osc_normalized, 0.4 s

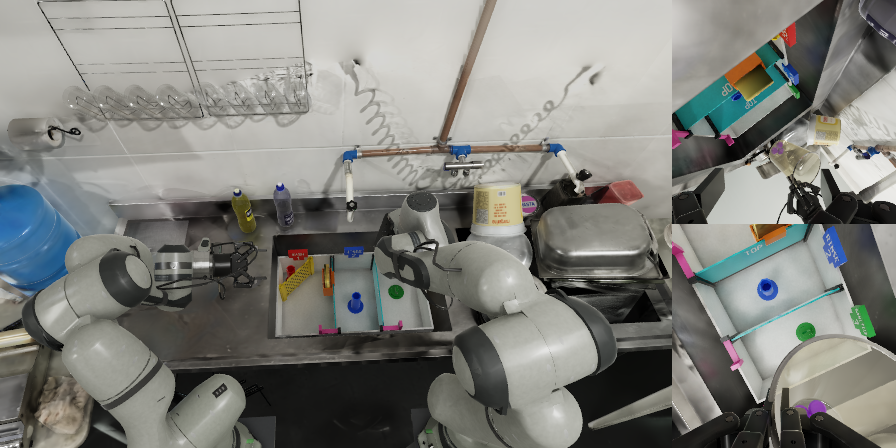R 449 -226 174, 7 -5 -100, 91 -41 8, 8. L 512 210 107, 14 -95 -29, 79 -7 61, 86. Camera -122 16 1250, 56 -3 -83, -5 -100 0

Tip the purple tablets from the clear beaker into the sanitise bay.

[-0.316, 0.044, -0.097, -0.332, 0.194, 0.039, 1.00, 0.175, 0.115, 0.047, -0.167, 0.214, 0.275, -0.95]
